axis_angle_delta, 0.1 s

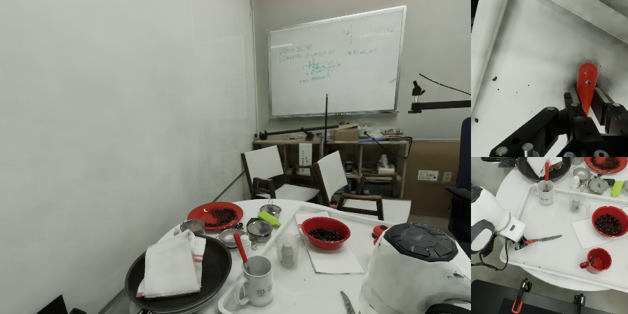R 391 153 19, 12 -24 -96, 89 45 0, 16. Camera 392 564 534, 56 -79 -25, -83 -56 -7

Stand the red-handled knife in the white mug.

position: -0.1 -0.1 0.1; rotation: 0.76 -0.04 -0.65 0.1; gripper: 0.0
